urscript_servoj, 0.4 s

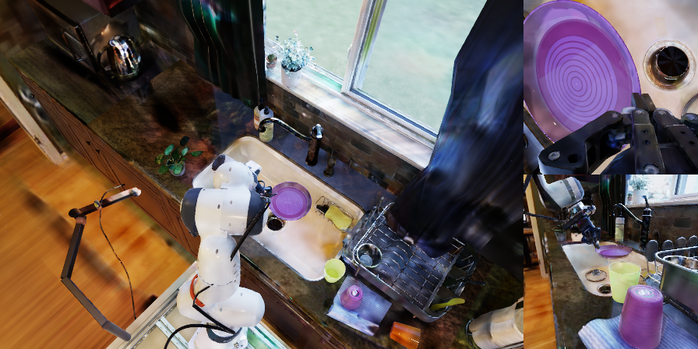R joints 33 14 2 -135 -57 140 41, 464 221 36, 37 -39 -85, -55 65 -53, 3. Camera -128 -277 1429, 40 36 -84, 67 -74 0
servoj([0.5706, 0.2435, 0.0346, -2.3636, -0.9956, 2.4495, 0.7129])
rq_move(247)

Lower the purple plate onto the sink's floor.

servoj([0.5101, 0.4735, -0.0080, -2.1648, -0.7950, 2.3395, 0.8567])
rq_move(255)
